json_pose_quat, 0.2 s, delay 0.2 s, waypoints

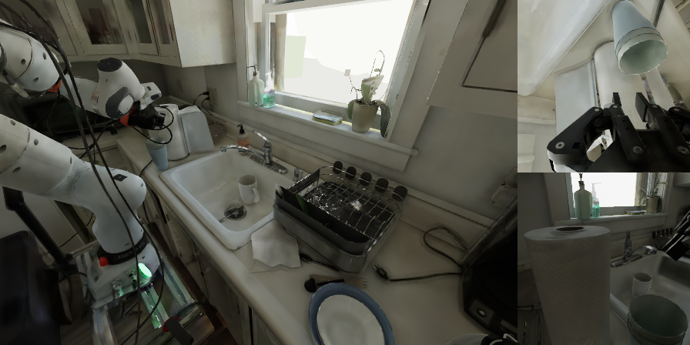R 303 388 249, 40 48 -78, -65 75 13, 23. Camera 6 -600 576, 58 61 -54, 72 -69 -1
{"arm": {"position": [0.303, 0.388, 0.249], "rotation": [0.284, -0.312, 0.890, 0.172], "gripper": 0.023}}

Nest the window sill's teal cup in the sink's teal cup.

{"arm": {"position": [0.305, 0.391, 0.250], "rotation": [0.283, -0.310, 0.890, 0.176], "gripper": 0.024}}
